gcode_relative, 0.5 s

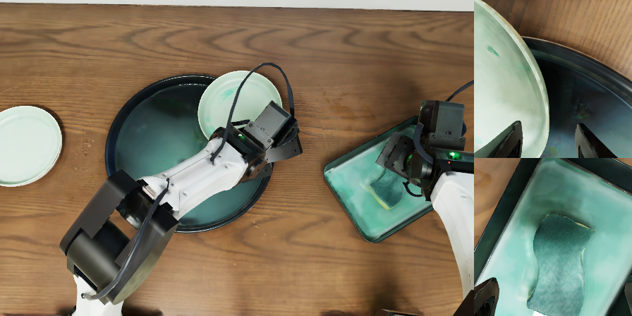R 317 -319 114, 36 -21 -91, -50 -86 0, 84. L 363 -16 50, 42 -7 -91, -87 -31 -38, 36. Camera 29 16 901, 35 0 -94, 2 -100 1

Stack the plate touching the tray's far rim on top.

T1 G91 G1 X0.0 Y0.0 Z0.0 A0.0 B0.0 C0.0 S84.3
T2 G91 G1 X5.3 Y-3.2 Z-13.6 A-0.1 B-0.1 C0.0 S36.5
